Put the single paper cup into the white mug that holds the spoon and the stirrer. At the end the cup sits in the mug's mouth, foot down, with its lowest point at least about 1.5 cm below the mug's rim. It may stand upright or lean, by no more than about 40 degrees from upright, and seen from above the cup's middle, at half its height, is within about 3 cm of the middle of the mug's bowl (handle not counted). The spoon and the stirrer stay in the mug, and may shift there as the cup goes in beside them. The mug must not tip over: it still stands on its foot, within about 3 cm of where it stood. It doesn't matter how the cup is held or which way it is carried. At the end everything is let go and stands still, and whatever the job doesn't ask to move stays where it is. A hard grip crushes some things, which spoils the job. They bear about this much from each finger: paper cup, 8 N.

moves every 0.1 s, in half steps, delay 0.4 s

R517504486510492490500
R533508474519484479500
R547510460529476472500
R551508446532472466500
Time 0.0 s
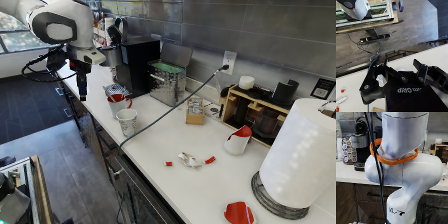C534 R411591409475597504459485590087e355490316

R551504439532472464500
R549504437534470462500
R548504438533470461500
R548504441533470461500
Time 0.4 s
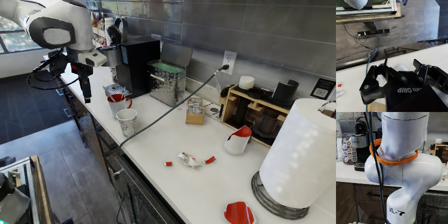C534 R417593407483598513450480584087e352491312

R544504444534470462500
R543504448534468462500
R539504450537468463500
R539504453537468463500
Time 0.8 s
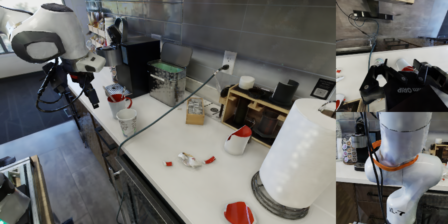C534 R427595399499596529434477572087e346494302

R537504457537468463500
R537502460538468464500
R537500463538468464500
R536498466539468466500
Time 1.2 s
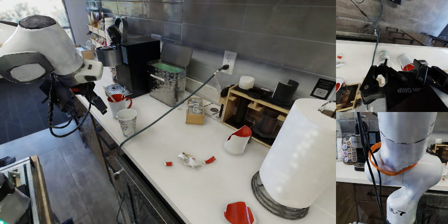C534 R436597391511589545421481557087e344498291

R522494480528478475500
R522494482527480476500
R525494483524480476500
R526496481524480476500
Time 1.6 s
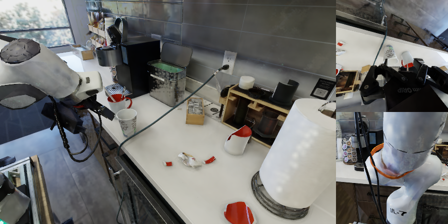C534 R442598385516579559411485544087e346502283

R518492488519486482500
R516488495517488483500
R516486497516490485500
R517488496516490485500
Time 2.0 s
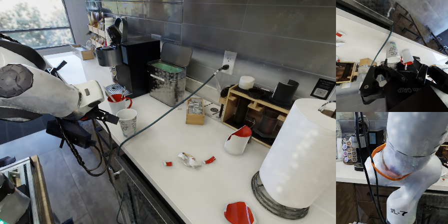C534 R446599381518571568406491534087e349505277

R519488495516490485500
R521486494516490485500
R522486492516492485500e513524472
R522484495513492487500e510518477
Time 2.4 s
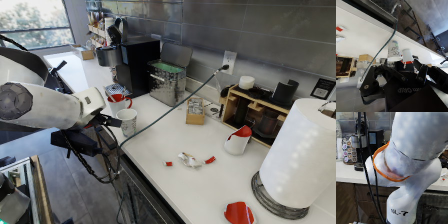C534 R448600379518566573404494528087e351508272

R517484499511494491500
R513484503508496494500
R509484505507496497500
R507484505507498497500
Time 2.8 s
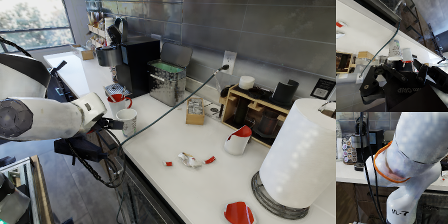C534 R450601377518560578403498524087e353511268

R508484504507498497500
R507486505506498498500
R504488505
R500494503
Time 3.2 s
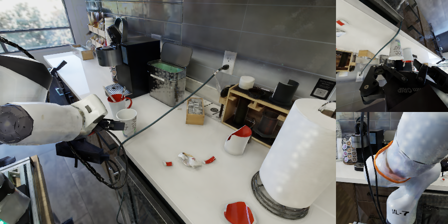C534 R450600377518560578403499524087e354511267

hold
hold
hold
hold
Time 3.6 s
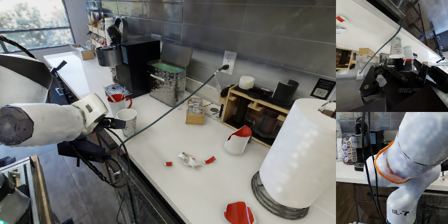C534 R451598377519557580403500523087e354512266

hold
R505522519
R513542541
R518558557
R522568569
R526572571493502498500
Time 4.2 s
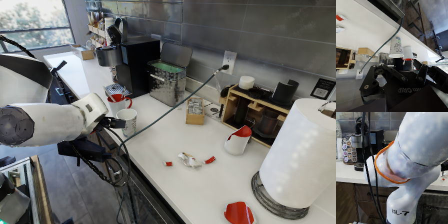C534 R451599378518557580403499522087e358513265

R525558554493502498500
R526548551495504497500
R528536544496504495500
R525524534499504496500
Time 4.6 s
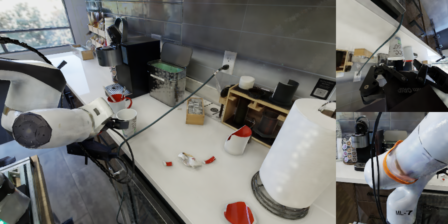C534 R452607387517556581402498522087e375516263

R524518532502504496500
R523514528502504496500
R522512524502506493500
R520508522502504493500
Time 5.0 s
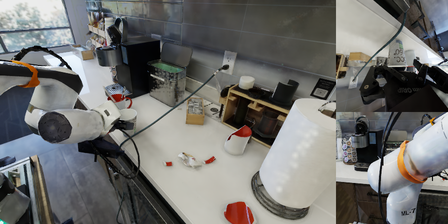C534 R454615395516559579402498521087e394520265

R518504522502504493500
R519502521502504493500
R520500515502504493500
R520500515502504493500
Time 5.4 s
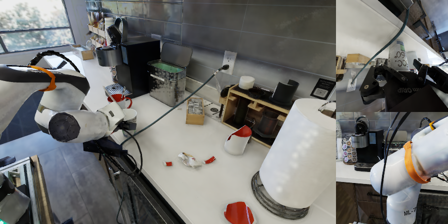C534 R455618399516559579402497521087e404525267

R520500515502504493500
R520498515502504493500
R520496512502504493500
R519492508502504493500
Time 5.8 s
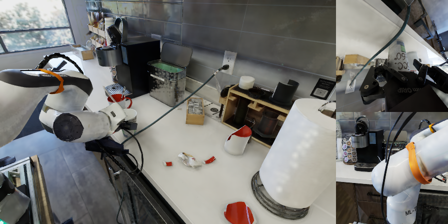C534 R455620401516558580402497522087e408528268

R518490503501504492500
R518490501501504492500
R518490501499504493500
R517490502499504493500
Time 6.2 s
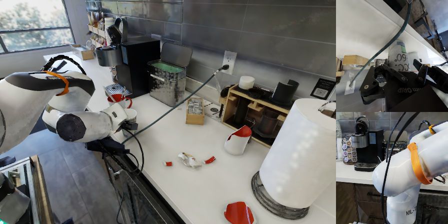C534 R455621403516558580402496522087e410529268

R513490503501502494500e510516497
R508492504e509516495
R505492503
R503492503
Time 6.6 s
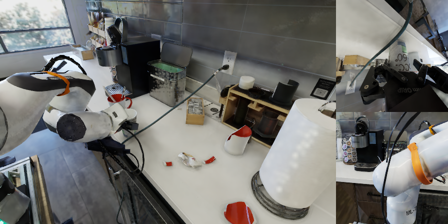C534 R457621402517558579403498523087e411530268

R500496500
hold
hold
hold
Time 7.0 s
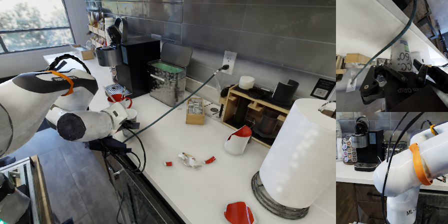C534 R458620403519557580403500523087e412532268

hold
hold
hold
R500500500499500498494
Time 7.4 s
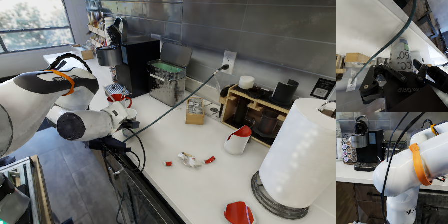C534 R458620403519557580403499523087e412532268

R500502500499500498494
R501500502499500498495
R500500503
R499494506
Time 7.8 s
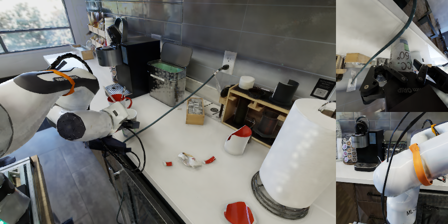C534 R458620403519557580403499523087e412532268

R500490510
R500476513
R503468516
R499440508498498501500
R494420499497496503500
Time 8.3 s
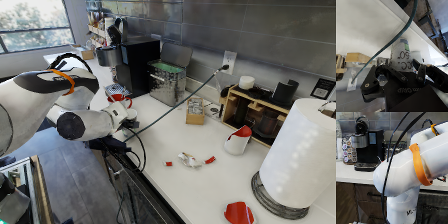C534 R458619403519557580403500523081e412532268

R488396492495488504500
R483388483491484505500
R477396485487482506500
R469412494483480508500
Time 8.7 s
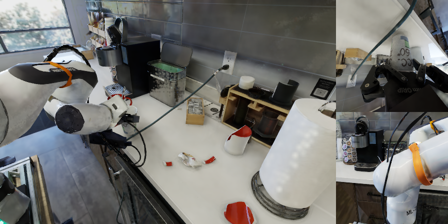C534 R458609406519554582403501522081e406526269

R459426520482480509500
R456428541483478511500
R451448557486480511500
R450468566488482510500
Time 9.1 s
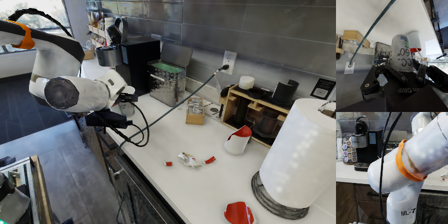C534 R457583407513552585401504513081e383508274

R455488565488484510500
R452504572488484510500
R452512580488484510500
R453518585488484510500
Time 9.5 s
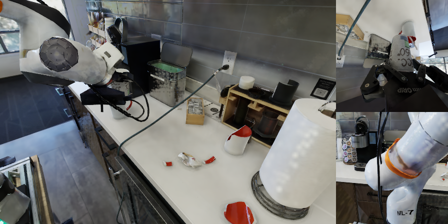C534 R451571414506553585400504505081e374502279

R456524582489486509500
R464530573489488509500
R472532561489492509500e525474570
R482534548491494508500
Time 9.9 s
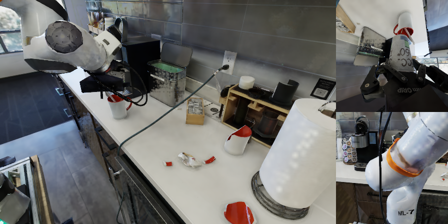C534 R445567425499554584400504497081e377500284

R489532534492496506500
R490532529492496506500
R490532523494496505500
R491532520494498505500
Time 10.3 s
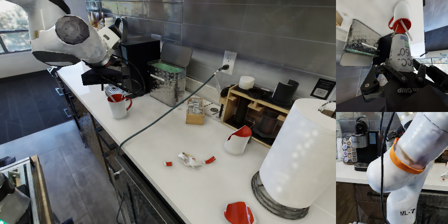C534 R440567435494555583400502491081e382497290

R491532520493498503500
R491532520493498503500
R491532520493498503500
R494532518493500503500
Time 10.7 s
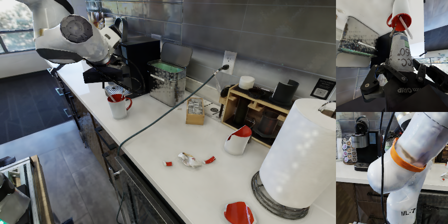C534 R438568439492555583401502490081e383496294

R496530511493500503500
R499530506493500503500
R500528503494500502500
R500528503494500502500
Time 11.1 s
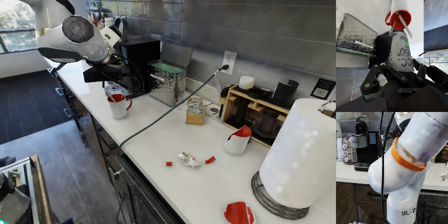C534 R437568441491555583401501489081e384496296

R498528501494500502500
R498524501494500502500
R498518501
R500510500
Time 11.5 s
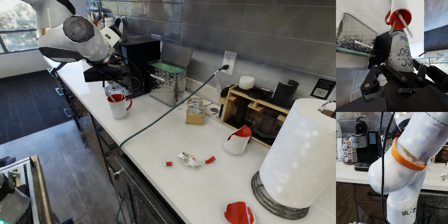C534 R437569442491555583401501489081e385495297

hold
hold
R500496500
R497496500
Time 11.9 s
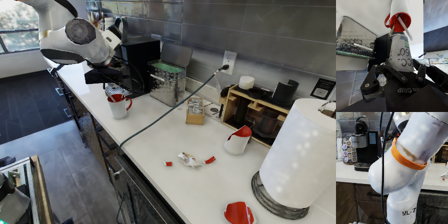C534 R437572442491558581401501488081e385495299

R497496500
R497498500
R494528499
R490558498
R490564498
R492580493
R495580494
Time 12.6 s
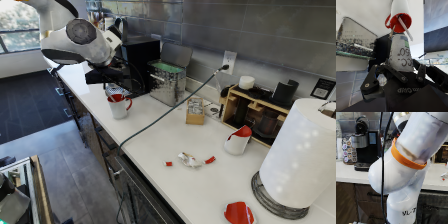C534 R437573442490557582401499489081e386495300

R497564493
R498560491
R500552490498500494500
R500546490
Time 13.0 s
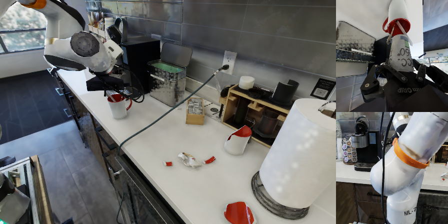C534 R436582443489557582401497489081e390496302

R500542490
R498538491
R498534491
R498528491
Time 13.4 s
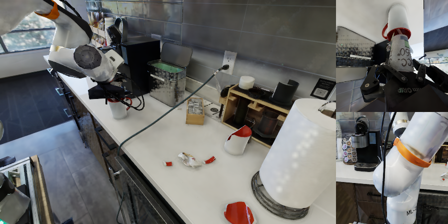C534 R436589442490557581401497489081e395497304

R498524491
R498522491
R498522491
R499518493
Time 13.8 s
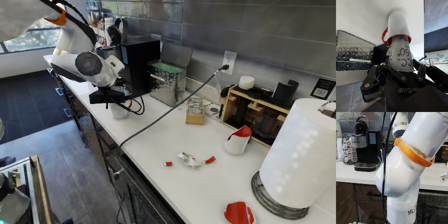C534 R435594442490558581401497489082e397497306

R499512493
R501504494
R501500494
R501498494
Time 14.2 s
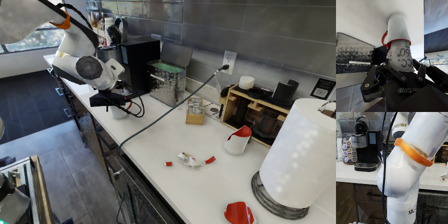C534 R435597442490558581401498489082e399498307

R501498494
R499498496
R498500494
R496502495
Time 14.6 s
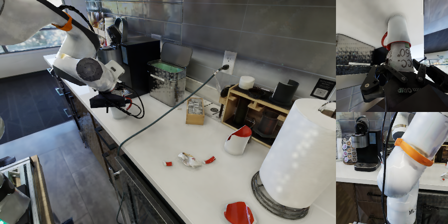C534 R435598441490558581401498489082e400498307

R497502497
hold
hold
hold
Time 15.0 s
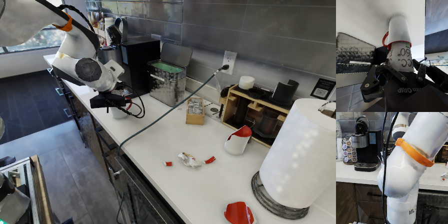C534 R436597441491558581401500489082e401499306

hold
R500504500500500500506
R502506499500500500506
R502506496500500500505
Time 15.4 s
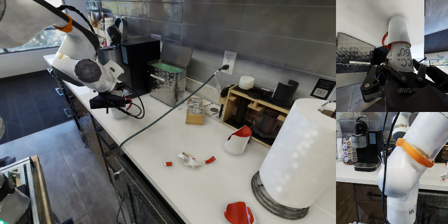C534 R435598441491557581401500489082e401499305

R502504493
R503498485
R504494476
R508474452
R509456434
